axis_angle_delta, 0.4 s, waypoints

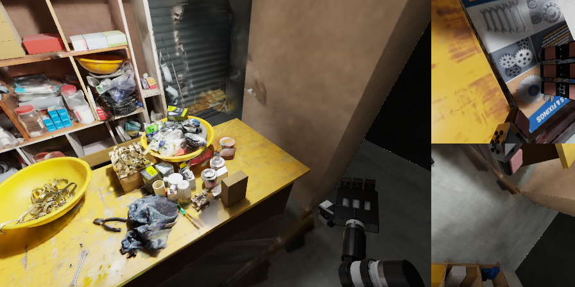R 516 -474 145, 76 18 -62, 19 -98 -6, 117, tips -37 85 167, 69 210 227, 66 239 202, 64 257 170. L 338 905 15, 68 51 -53, 72 -58 37, 73, tips -25 -97 158, -8 -170 179, -13 -191 153, -14 -212 126. Base. Camera 112 -4 816, 78 -2 -62, -3 -100 0

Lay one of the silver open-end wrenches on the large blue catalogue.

right position: 0.0 0.0 0.0; rotation: -0.10 -0.02 -0.99 0.1; thumb: -0.1 0.0 -0.1; index: -0.1 0.0 0.0; middle: -0.1 0.0 0.0; ring: -0.1 0.0 0.0
left position: -0.3 1.2 0.1; rotation: -0.19 0.91 0.36 0.1; gripper: 7.3; thumb: 0.0 0.0 -0.1; index: 0.0 0.0 0.0; middle: 0.0 0.0 0.0; ring: 0.0 0.0 0.0
base: 0.0 0.0 0.0
